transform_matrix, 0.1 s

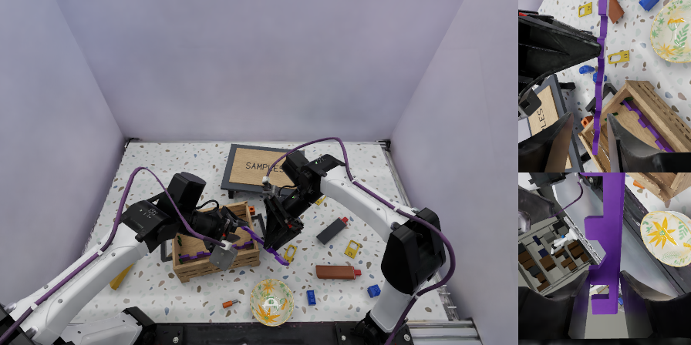R 184 -23 212, -40 70 -60, 17 -59 -79, 32. L 206 51 241, 0 -83 -55, -65 42 -63, 33. Camera -110 21 871, 62 -2 -78, -2 -100 2
right matrix: 0.902 0.169 -0.397 0.184 0.416 -0.586 0.695 -0.023 -0.115 -0.792 -0.599 0.212; gripper: 0.032
left matrix: -0.762 -0.648 -0.004 0.206 -0.355 0.422 -0.834 0.051 0.542 -0.634 -0.552 0.241; gripper: 0.033

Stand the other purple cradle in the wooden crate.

right matrix: 0.904 0.164 -0.395 0.186 0.411 -0.589 0.695 -0.023 -0.119 -0.791 -0.600 0.209; gripper: 0.000
left matrix: -0.760 -0.650 -0.005 0.208 -0.367 0.435 -0.822 0.049 0.537 -0.622 -0.569 0.230; gripper: 0.032
